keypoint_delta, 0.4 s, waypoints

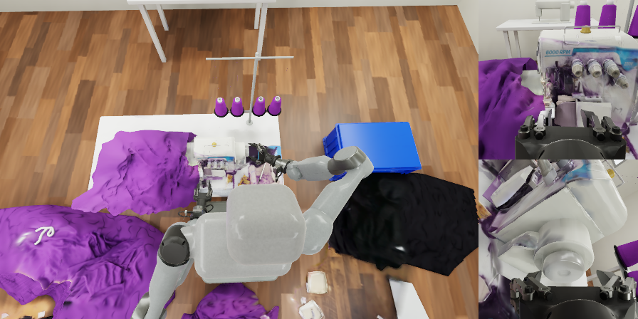R 68 1290 478, -78 38 50, -1 -81 59, 88. L -174 1256 282, 2 43 90, 100 0 -2, 49. Camera 1403, 1 95 31, 100 -1 0

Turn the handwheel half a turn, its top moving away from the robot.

R499526485500479549500441495 L500500500505500500496500500
